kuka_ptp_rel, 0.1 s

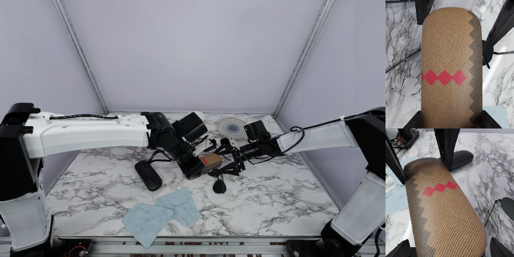R joints 26 101 49 1 -59 -47, 268 -106 97, -9 91 -40, 100 10 0, 83. L joints -60 112 92 -46 1 0, 227 -13 121, 20 -37 -91, -87 -49 0, 60. Camera -94 0 571, 77 -1 -64, 0 -100 1

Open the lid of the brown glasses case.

R: PTP_REL {A1 -0.02, A2 0.07, A3 0.09, A4 -0.15, A5 -0.02, A6 -0.10}
R: GRIP(74.9)
L: GRIP(53.8)
